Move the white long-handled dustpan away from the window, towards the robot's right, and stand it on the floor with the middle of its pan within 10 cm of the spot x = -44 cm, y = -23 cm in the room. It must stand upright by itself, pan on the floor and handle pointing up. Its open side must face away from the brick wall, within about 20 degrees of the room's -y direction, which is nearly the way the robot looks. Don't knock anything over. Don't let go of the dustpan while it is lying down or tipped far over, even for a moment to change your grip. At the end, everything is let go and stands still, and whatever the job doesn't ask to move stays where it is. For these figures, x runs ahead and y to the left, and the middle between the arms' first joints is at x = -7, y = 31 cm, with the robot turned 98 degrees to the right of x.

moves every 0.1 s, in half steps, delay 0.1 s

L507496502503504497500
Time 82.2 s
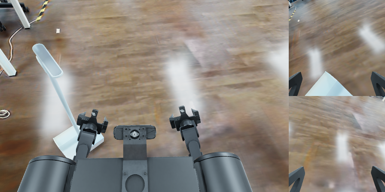C552 R554711394500537593595471511099e575706275 L440714392501537593595530487099e418706273

L510494502506506495500
L524490504511512491500
L539486504516518487500
L550486498518522488500
L555488491518524488500
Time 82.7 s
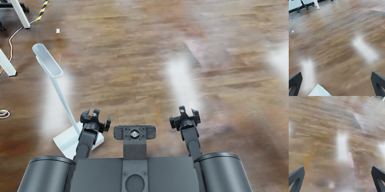C552 R554711394500537593595471511099e575706275 L448708393514524596595524480099e418706273

L558488476516524487500
L557488462514522489500
L546482442512520490500
L536468430512518490500
L511456419512514493500
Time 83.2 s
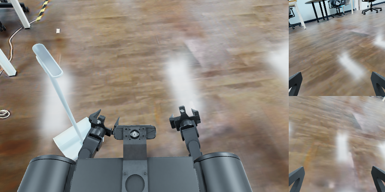C552 R554711394500537593595471511099e575706275 L462703385535506594592517465099e417705268

L499452413509512492500
L476448411507508496500
L458442413509506498500
L439434416509504498500
L431436419506504501500
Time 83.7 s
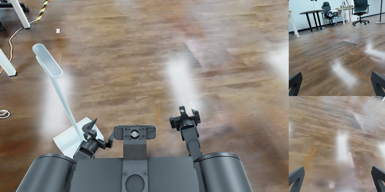C552 R554711394500537593595471511099e575706275 L459692365544497590589513457099e407696251

L423432428507504502500
L417428436507504502500
L410426452507504502500
L411428464505504503500
L411430485507504505500
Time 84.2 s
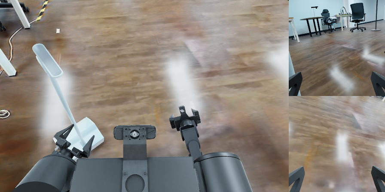C552 R554711394500537593595471511099e575706275 L439676349547491588588512455099e389675235

L414430495505506503500
L425444509505504503500
L431464517504500505500
L450482518
L463492515498498504500
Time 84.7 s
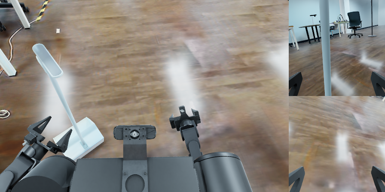C552 R554711394500537593595471511099e575706275 L422660349551485585586513451099e377658234

L479500506
L485504504
L490506503
L491504502
L491504502
L491504502
L493504504
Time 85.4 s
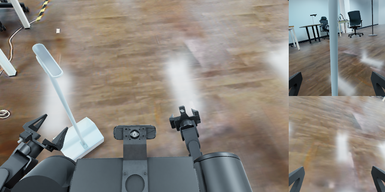C552 R554711394500537593595471511099e575706275 L419660350551486585586514451099e375656235

L496502501
hold
hold
hold
hold
L504498512500500500460
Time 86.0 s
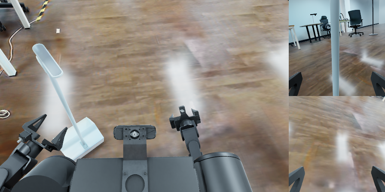C552 R554711394500537593595471511099e575706275 L419660350551487585586514451099e375656236

L512496524500502500460
L531488547502504499468
L540486565503504497488
L546482560504506499500
L539488551
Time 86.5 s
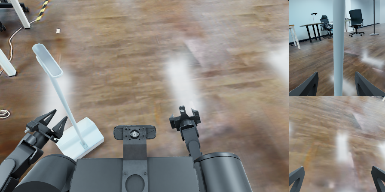C552 R554711394500537593595471511099e575706275 L423659360550487585586514451052e372660246

L528492534
L521494522
L510498512
L507498505
L505500503
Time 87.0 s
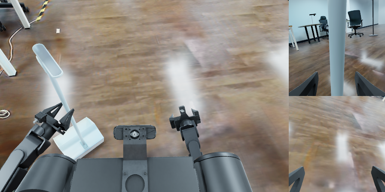C552 R554711394500537593595471511099e575706275 L427657366551486585586514450052e371664255

L504500502
L504498502
L504498502
L504498502
hold
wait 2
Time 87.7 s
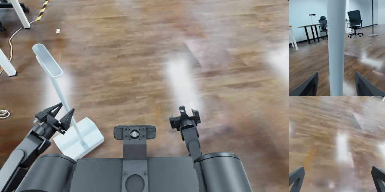C552 R554711394500537593595471511099e575706275 L428657366552486585586514450052e371664255

L501500502500500500460
L500500500500500500460
L500500500502500499462
L500500500502500499482
L498502501500498500485
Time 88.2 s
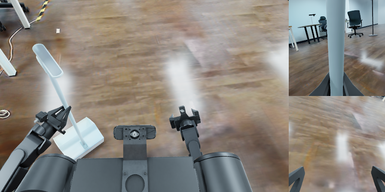C552 R554711394500537593595471511099e575706275 L428657367552486584585514450015e370664256

L498500501500500500485
L500500500500500500485
L498492501
L500482500
L500458500
L502440496
L509440492
L515442490508504501490
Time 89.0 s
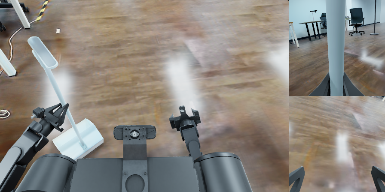C552 R554711394500537593595471511099e575706275 L426654368550490586586512451015e369663256

L514454491508504501490
L515464490510504502490
L511470491508504501490
L511472491508504501490
L511472491508502501490
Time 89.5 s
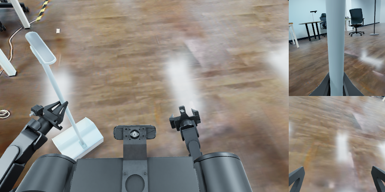C552 R554711394500537593595471511099e575706275 L426651368550489586586511451015e368662257

L509472492508502501490
L509478492506504501490
L505488496
L502494499
hold
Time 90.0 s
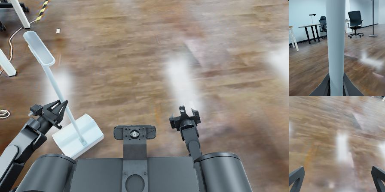C552 R554711394500537593595471511099e575706275 L427648367551487585586513450015e368661258

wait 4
L511500504
L519500508
L547502513500508500490
L568508520500510500490
L595506528499514498490
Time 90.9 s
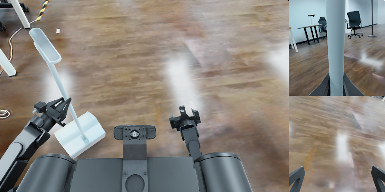C552 R554711394500537593595471511099e575706275 L432647369553487584585515449015e369664264

L615504533499516496490
L630500533502520496490
L633502533499520496490
L630504536499518496490
L627508541497518497490
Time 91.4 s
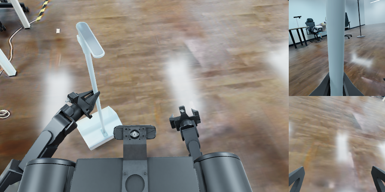C552 R554711394500537593595471511099e575706275 L461646377564487576577516438015e380680289

L628514543495518497490
L628516543496516498490
L632516539496518498490
L636516537494520499490
L636516537494518499490
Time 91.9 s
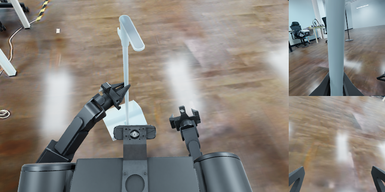C552 R554711394500537593595471511099e575706275 L491645386574485565567515427015e401690314

L636516534496518501490
L641516530496520501490
L639516528496520501490
L641516527496520501490
L641518524495520504490
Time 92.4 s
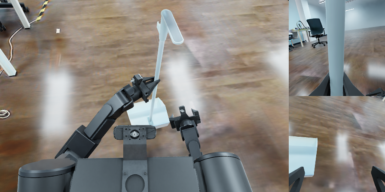C552 R554711394500537593595471511099e575706275 L522645392584485552554515417015e424690332

L644518522495520504490
L644518519497520503490
L634526515495518504490
L623536511495516507490
L590550509497512505490e549466532
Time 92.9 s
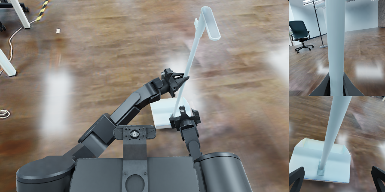C552 R554711394500537593595471511099e575706275 L553645396591484538540514409015e445684344

L568556507497508505490e530470524
L538558502496504508490
L523554502497502505490
L516538495
L515534490
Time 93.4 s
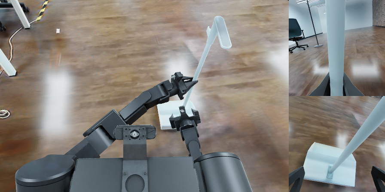C552 R554711394500537593595471511099e575706275 L562654398593485534536515408015e450679348

L514530491e500496503
L514526491e501494504
L512524490497502505490
L507514499
L507510499
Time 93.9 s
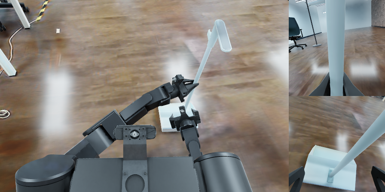C552 R554711394500537593595471511099e575706275 L564656396593486533535514407015e450679349

L506510498
L506508498
L504506499
L504504499
L504504499
L503504500
L502504499
L502504499
L502504499
L502504499
L502504499
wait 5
L498504501500500500540
L497504500500500500540
L497502500500500500540
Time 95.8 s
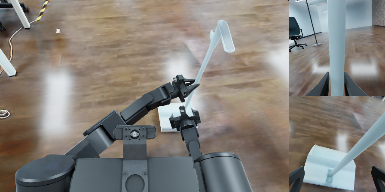C552 R554711394500537593595471511099e575706275 L564657397593486533535514407031e450679349

L497498500500500500540
L489500496500500500540e482490510
L482500494502500499531e474490509
L460502483504502502515
L444492481504500499505
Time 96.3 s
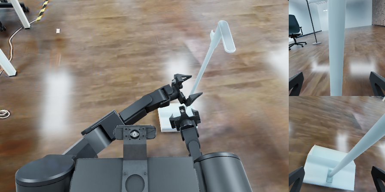C552 R554711394500537593595471511099e575706275 L562660396593488534535513407097e447679349

L437492474
L438500471
L453498477
L465488485
L484486490
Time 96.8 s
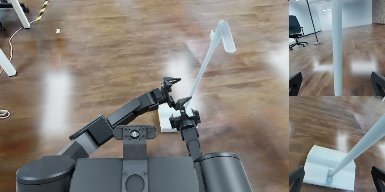C552 R554711394500537593595471511099e575706275 L551661392593488533535515408099e436681346

L489490493
L492494496
L492494496
L492492496
L493492498
L494496499
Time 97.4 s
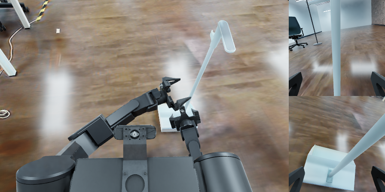C552 R554711394500537593595471511099e575706275 L550660391593487533535515407099e435682345

L496498501
hold
hold
hold
hold
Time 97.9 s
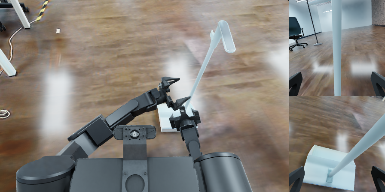C552 R554711394500537593595471511099e575706275 L549659391593487533535515407099e435682345

hold
hold
hold
hold
hold
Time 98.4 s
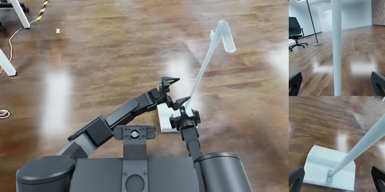C552 R554711394500537593595471511099e575706275 L549659391593487533535515407099e435682345

hold
hold
hold
hold
hold
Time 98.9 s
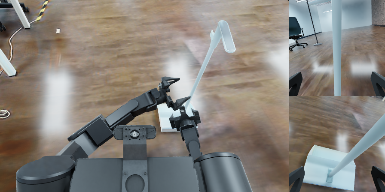C552 R554711394500537593595471511099e575706275 L549659391593487533535515407099e435682345

done
